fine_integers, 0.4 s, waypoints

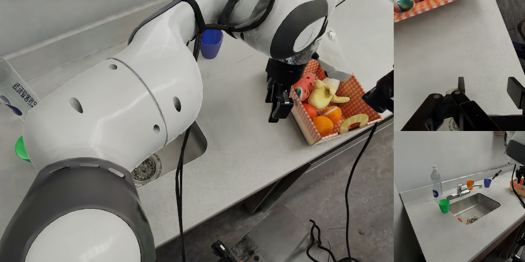R 365 -363 158, -13 12 -98, -76 62 18, 57. Camera 197 -2 769, 34 -28 -90, -63 -78 0
36453,-36256,15805,13094,-27668,-2592,5723

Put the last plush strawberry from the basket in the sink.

34278,-47556,17592,14088,-26329,-1874,5763
